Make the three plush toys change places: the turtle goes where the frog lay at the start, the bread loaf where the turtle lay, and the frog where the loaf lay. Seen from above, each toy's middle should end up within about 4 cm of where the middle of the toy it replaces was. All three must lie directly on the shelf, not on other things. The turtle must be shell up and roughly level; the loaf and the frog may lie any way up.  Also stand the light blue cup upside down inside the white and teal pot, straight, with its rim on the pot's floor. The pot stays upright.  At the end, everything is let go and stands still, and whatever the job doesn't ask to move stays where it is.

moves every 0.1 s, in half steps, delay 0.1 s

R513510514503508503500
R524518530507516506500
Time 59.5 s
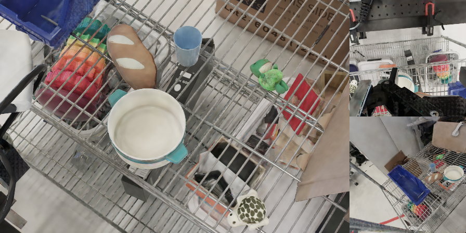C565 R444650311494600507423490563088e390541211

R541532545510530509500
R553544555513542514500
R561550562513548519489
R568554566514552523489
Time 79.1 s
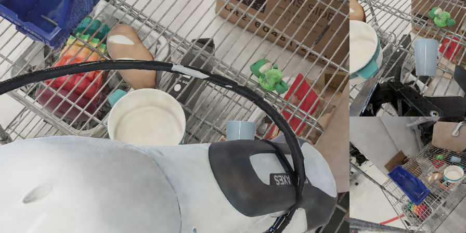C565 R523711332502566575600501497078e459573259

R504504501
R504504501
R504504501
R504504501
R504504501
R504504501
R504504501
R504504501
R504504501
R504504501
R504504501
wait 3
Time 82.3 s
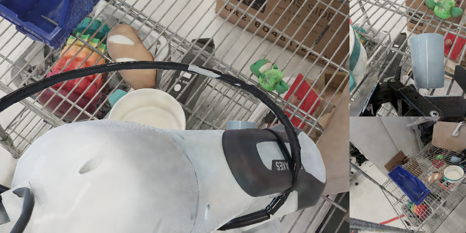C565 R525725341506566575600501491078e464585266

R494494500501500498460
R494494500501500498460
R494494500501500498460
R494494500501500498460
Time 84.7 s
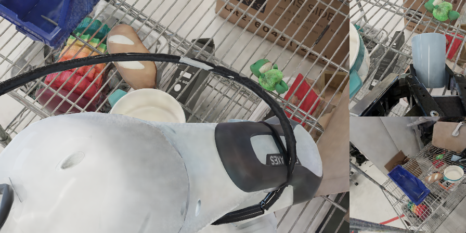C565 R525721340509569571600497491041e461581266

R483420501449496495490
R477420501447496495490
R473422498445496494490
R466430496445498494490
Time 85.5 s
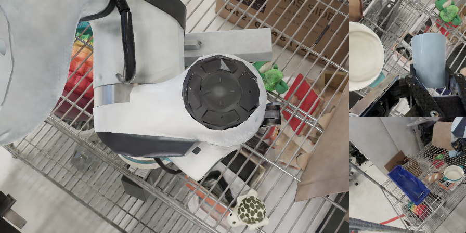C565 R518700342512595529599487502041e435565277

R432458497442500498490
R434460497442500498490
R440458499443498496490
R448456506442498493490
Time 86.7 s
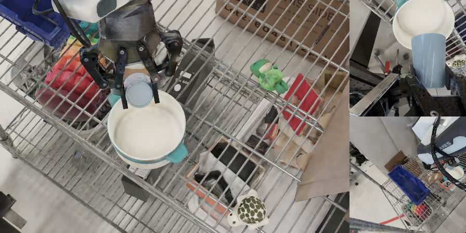C565 R485689344511588454598498520041e408574293

R522540523456496485490
R526534518462498487490
R524524518464498489490
R522512519474498490490
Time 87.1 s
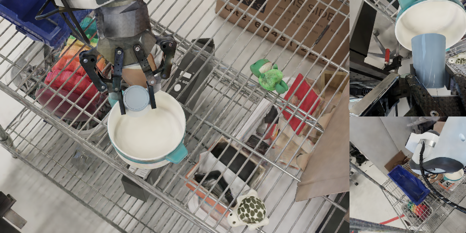C565 R485696344513577438597501522041e409588302

R519508520480498490490
R514504517486498490490
R509502513486498490490
R507502511488498490490
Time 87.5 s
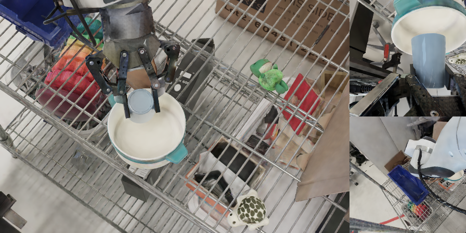C565 R486700344513573433597503522041e411597304

R505504510488498490490
R505506510488498490490
R505502510488498490490
R507496511490498491490
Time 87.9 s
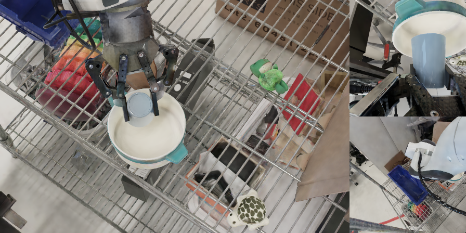C565 R485702344514571431597504523041e412599305

R509492513493500489490
R509488513493500489490
R509486513493500489490
R507486512493500489490
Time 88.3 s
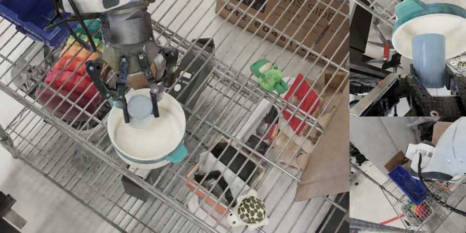C565 R485703344514570430597504523041e412600305

R506490514495498490490
R506494516498498493490
R504496516
R501496511
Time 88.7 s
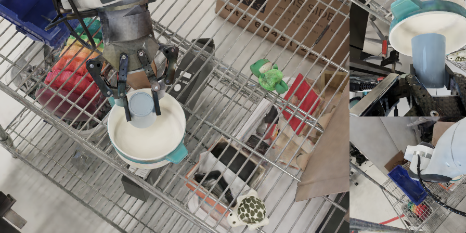C565 R486702344517568428597501523041e412602306

R500496506
R500498500
hold
hold
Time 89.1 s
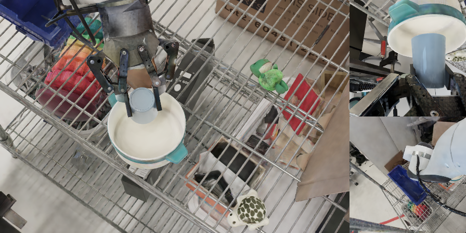C565 R486702346517568428597500523041e413603306

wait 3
R501516502
R507534506
R507550506
R510558507
R510552509
R509546513
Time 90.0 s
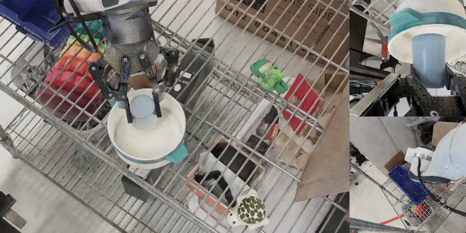C565 R486706345516567427597501523041e414606306

R508542515
R506538516
R506530516
R504528514506500500490
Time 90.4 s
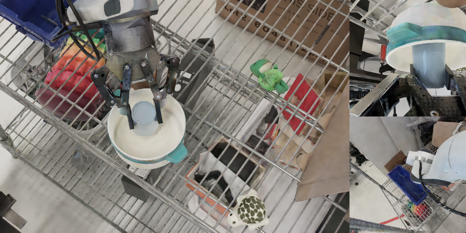C565 R487711344517566427597501523041e415610307

R504528514506500500490
R504528514506500500490
R502528509506500500490
R498528506506500500490
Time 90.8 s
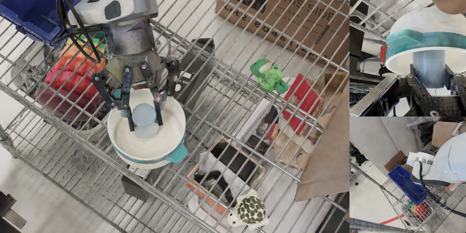C565 R487713344517566427597501523041e415611307

R498524506506500500490
R498520506506500500490
R500516506
R500514506
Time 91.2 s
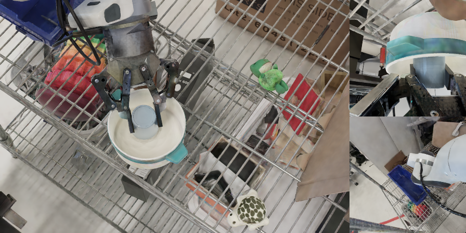C565 R486714344517566427597501524041e415612307

R501514504
R499514504
R497512503
R498508501
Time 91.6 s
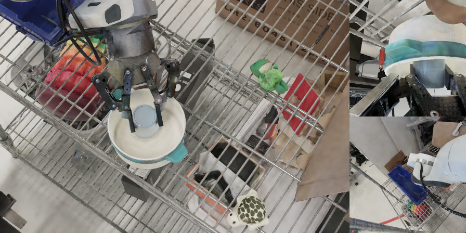C565 R487715345517567428597501524041e415612307

R498504499
hold
hold
hold
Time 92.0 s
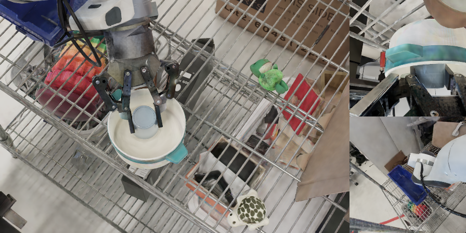C565 R487716345517568429597501523041e415612307

R500498500501500498514
R500498500500500500513
R500498500500500500513
R500498500498500499508
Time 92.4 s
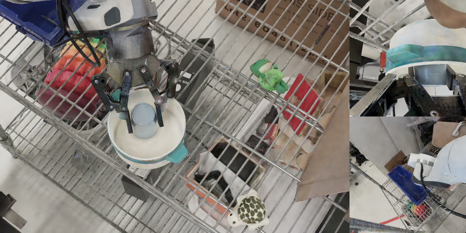C565 R486716345517568429597500523050e415612307

hold
hold
hold
hold
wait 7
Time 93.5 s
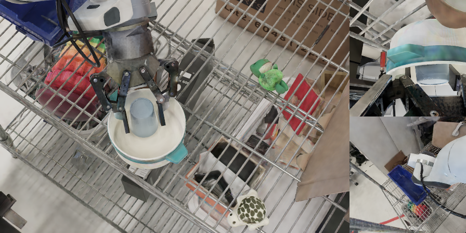C565 R486716345517568429597500523054e415612307

hold
hold
hold
hold
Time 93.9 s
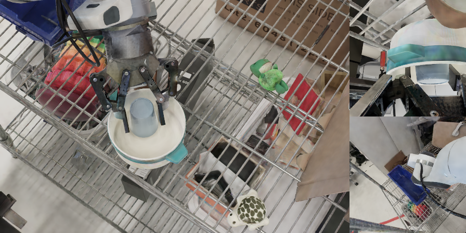C565 R486716345517568428597500523054e415612307

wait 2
R500482494501498502500
R495466490504494507500
R495452488508486515500
R493442488510478524500
R499438481513468533528
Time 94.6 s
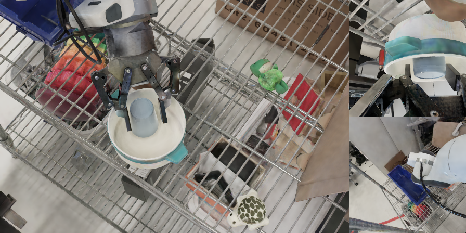C565 R487713345517568429597502526054e414609307

R504440472516462538528
R515452463519458541526
R519466456519458541517
R524482453519456541508
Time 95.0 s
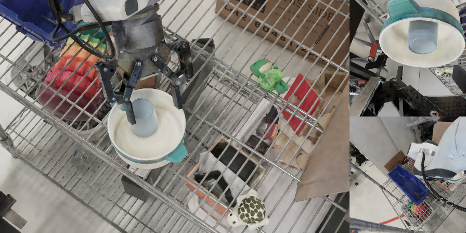C565 R492706345518575436590514542078e414598304

R526494454520454539500
R524506455520452539500
R521512456520450537500
R517512457521450535500
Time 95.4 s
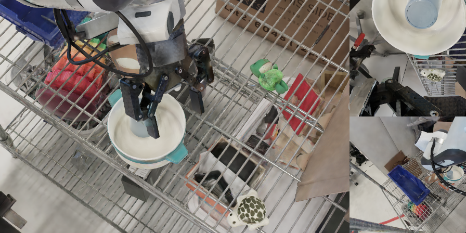C565 R500705339517582445577524560082e417588300

R515512456521448533500
R513510456521448533500
R511508455522448532500
R511506457523446530500
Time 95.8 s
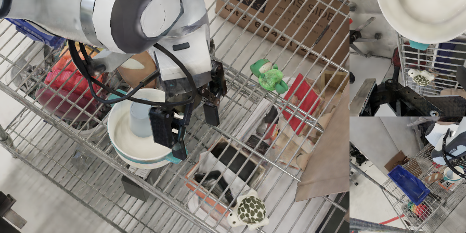C565 R508707334516588456557528577082e423582295

R512506458523446528500
R510504459522444525500
R510504459522444523500
R509504461523442521500
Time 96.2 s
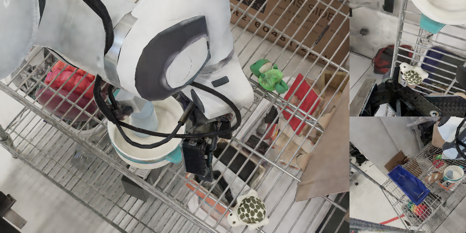C565 R515710328515593467534526590082e430577290

R509504461522442519500
R511504462522442517500
R511502464523442515500
R510502465523442513500
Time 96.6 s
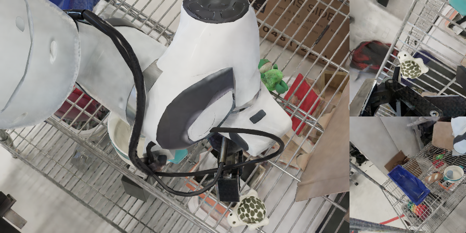C565 R522712322513597479508520598082e438574283

R507500469522446511500
R496496478519458508500
R491494483517462505500
R484494489515466505500
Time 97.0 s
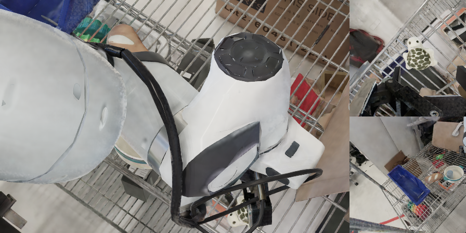C565 R528714317512599489485512598082e445572276

R484494491516468503500
R484494491514472502500
R479492492512478501500
R477492493512480501500
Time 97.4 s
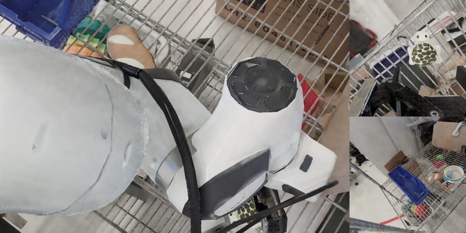C565 R530715315512599495472508596082e449572271

R477492493512478501500
R478492491512478501500
R478490491510480501500
R474488495510486501500
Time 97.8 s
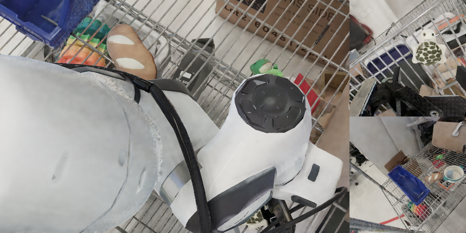C565 R532716313511599499465505593082e452572269

R471488500508490500500
R468486503506492500500
R467486505506494500500
R467488505506494500500
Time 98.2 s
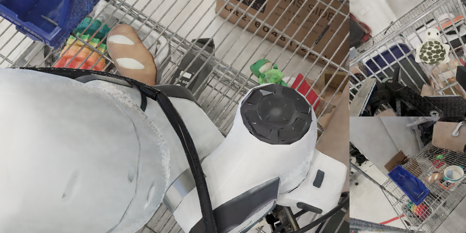C565 R532716313511599501462504593082e453571267

R467490499504496501500
R471496492
R481502488
R490506491
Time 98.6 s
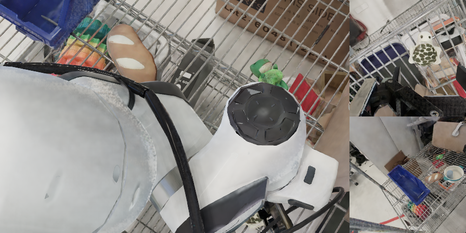C565 R529713314512599503460501592082e451569266

R497506495
R502506499
R506504502
R506504502
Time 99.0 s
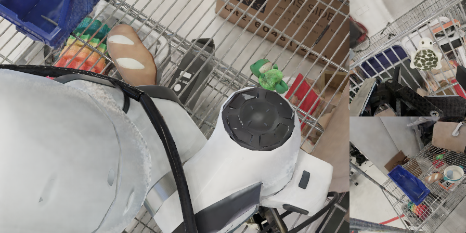C565 R528714313511599503460501592082e451568266

R505504504
R505504504
R505504504
R505504504
R505504504
R505504504
R505504504
R503504503
R504504501
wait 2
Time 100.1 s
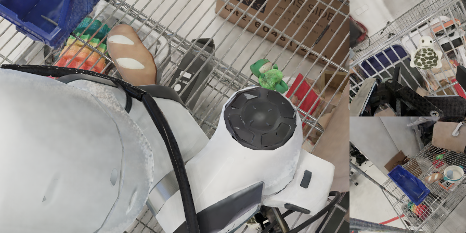C565 R528714313511599503460501592082e451569266

hold
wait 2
R501522502
R505546506
R506546508
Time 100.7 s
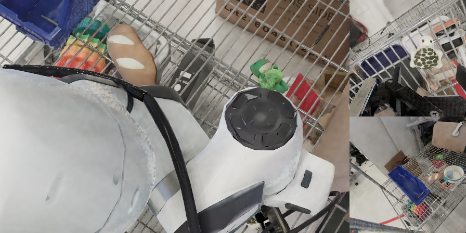C565 R528715313511599503460502592082e452570266

R508554509
R507552511
R505540510
R506536508
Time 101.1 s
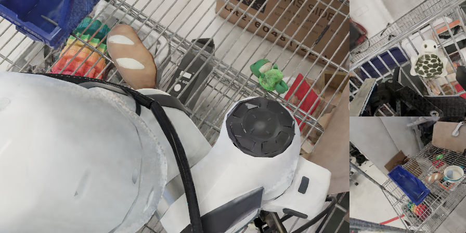C565 R529722313510599502460502592082e454574269

R506532508
R506522508
R503518505
R501516504
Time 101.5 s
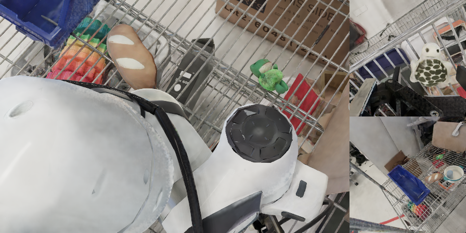C565 R529727313511599502460502592082e456578270

R498510501
R494506500
R492498500
R488492499
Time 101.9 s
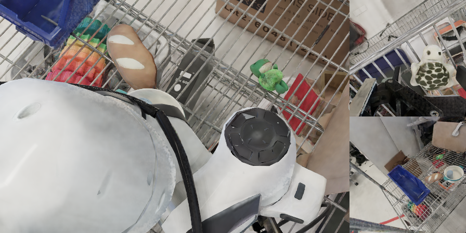C565 R529728313511599502460502592082e456579270

R492492500502500499460
R494492500502500499460
R494492500502500501460
R492492500502500501460
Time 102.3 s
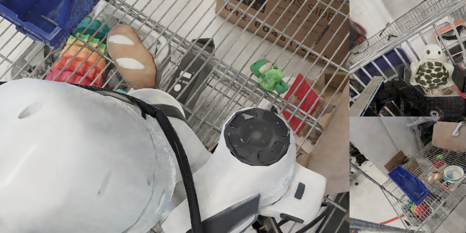C565 R529728313511599502460502592065e456579270

R492492500502500501460
R492492500502500501460
R493494496502500501460
R492494498500500500460
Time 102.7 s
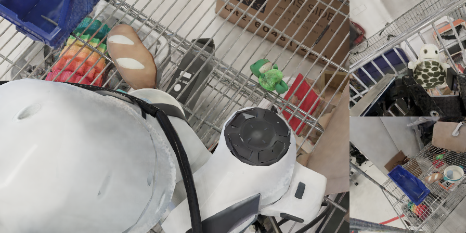C565 R529728314511599503460502592048e456579270

R492494498500500500460
R492494498
R492494498
R494494498
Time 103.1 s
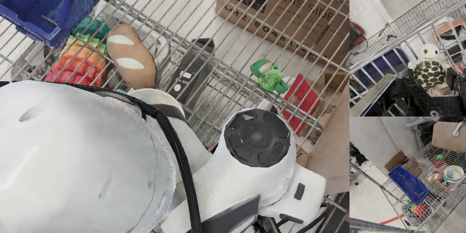C565 R529728314511599503461501592048e457579270

R496494499
hold
hold
hold
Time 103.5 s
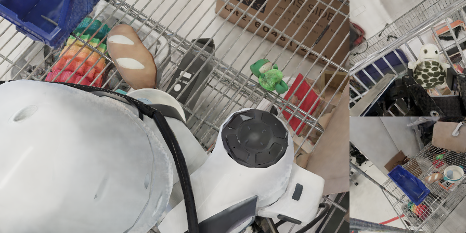C565 R528727313511599503461501592048e456578270

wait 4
R502502499
R502502499
R502502499
R502502499
R502502499
R502502499
R502502499
hold
hold
hold
R497482497500504500490
R491460495500508500490
R488442513500520500490
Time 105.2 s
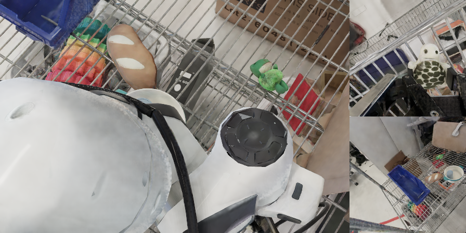C565 R528727313511599503461502592048e455577270

R480428532501530502490
R472434559501538504490
R469448576500540506490
R475466570498536506490
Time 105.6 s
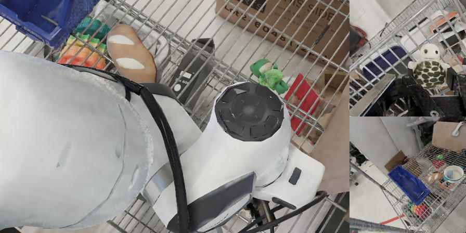C565 R527719319513599503473501596048e451574272

R482482576498536506490
R489492578498538506490
R497500572497536503490
R498506579497538503490
